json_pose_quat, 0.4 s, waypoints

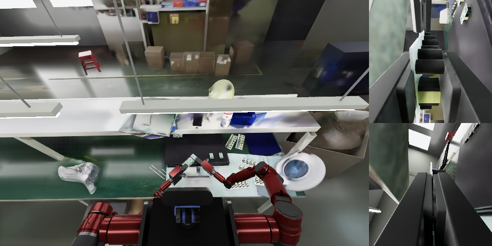R 487 -82 189, 70 71 1, 22 -21 -95, 1. L 438 12 175, 71 -71 0, 0 1 -100, 15. Camera -117 -2 1258, 68 1 -73, 0 -100 -2
{"right": {"position": [0.487, -0.082, 0.189], "rotation": [0.607, -0.686, 0.162, -0.368], "gripper": 0.001}, "left": {"position": [0.438, 0.012, 0.175], "rotation": [0.271, -0.268, 0.655, -0.652], "gripper": 0.015}}

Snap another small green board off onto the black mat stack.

{"right": {"position": [0.511, -0.104, 0.179], "rotation": [0.581, -0.684, 0.209, -0.390], "gripper": 0.000}, "left": {"position": [0.438, 0.011, 0.176], "gripper": 0.000}}
